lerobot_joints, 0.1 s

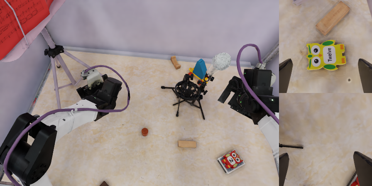R joints 3 92 81 -42 20 25, 408 -332 186, 57 -31 -76, -48 -88 0, 85. L joints -23 110 68 -7 -55 -43, 454 251 86, 66 61 -44, 67 -74 -1, 85. Camera 69 0 797, 49 5 -87, 11 -99 0
{"right_j1.pos": 2.6, "right_j2.pos": 92.0, "right_j3.pos": 81.3, "right_j4.pos": -41.9, "right_j5.pos": 20.1, "right_j6.pos": 24.6, "right_grip.pos": 99, "left_j1.pos": -22.9, "left_j2.pos": 110.0, "left_j3.pos": 67.7, "left_j4.pos": -7.1, "left_j5.pos": -55.2, "left_j6.pos": -43.3, "left_grip.pos": 99}

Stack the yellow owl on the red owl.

{"right_j1.pos": 2.6, "right_j2.pos": 92.0, "right_j3.pos": 81.3, "right_j4.pos": -41.9, "right_j5.pos": 20.1, "right_j6.pos": 24.6, "right_grip.pos": 100, "left_j1.pos": -23.8, "left_j2.pos": 113.5, "left_j3.pos": 71.2, "left_j4.pos": -12.8, "left_j5.pos": -58.6, "left_j6.pos": -49.1, "left_grip.pos": 100}
